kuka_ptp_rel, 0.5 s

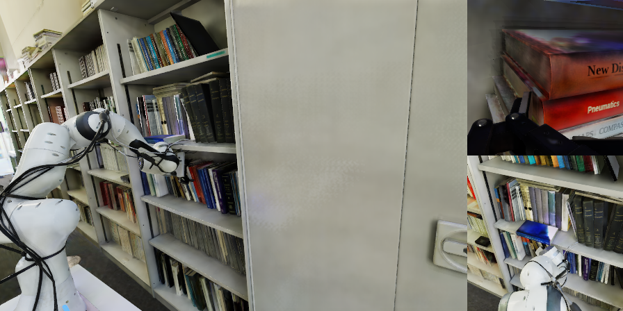R joints 35 34 -26 -94 -125 167 39, 795 179 231, 91 -9 -40, -41 -28 -87, 88. Camera -131 -813 611, 79 58 -21, 58 -81 -8

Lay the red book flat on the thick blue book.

PTP_REL {A1 0.79, A2 -4.20, A3 3.31, A4 -8.79, A5 -14.44, A6 -11.38, A7 12.49}
